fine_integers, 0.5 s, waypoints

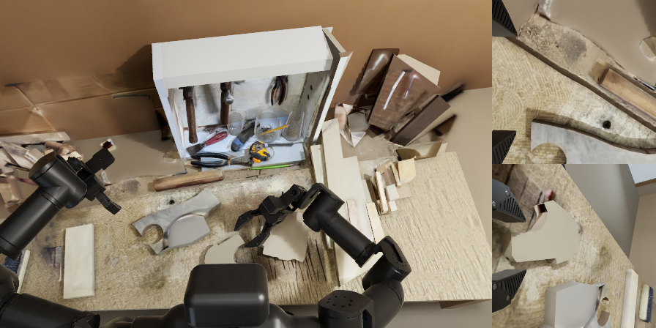R 335 -39 37, -41 70 -58, 87 50 0, 62. L 449 401 122, 9 -11 -99, -75 -66 0, 108. Camera -30 -35 1223, 48 -2 -88, -2 -100 1
33461,-3852,3742,-11249,-19495,-5780,6204,44917,40080,12224,27991,-12735,1955,10780

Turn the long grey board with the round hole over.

33732,-4238,6715,-11186,-19465,-5879,8458,44902,40059,12196,28009,-12723,1935,10766
